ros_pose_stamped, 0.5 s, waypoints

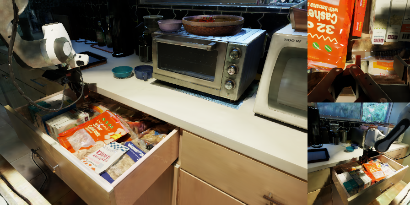R 505 199 228, 16 -3 -99, 4 100 -2, 56. Camera 31 -589 673, 69 53 -49, 60 -80 -3
pose: {position: {x: 0.5054, y: 0.1988, z: 0.2276}, orientation: {x: 0.018, y: 0.996, z: -0.013, w: 0.082}}
gripper: {position: 0.0556}

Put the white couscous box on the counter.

pose: {position: {x: 0.5314, y: 0.2155, z: 0.1766}, orientation: {x: 0.027, y: 0.996, z: -0.007, w: 0.087}}
gripper: {position: 0.0498}
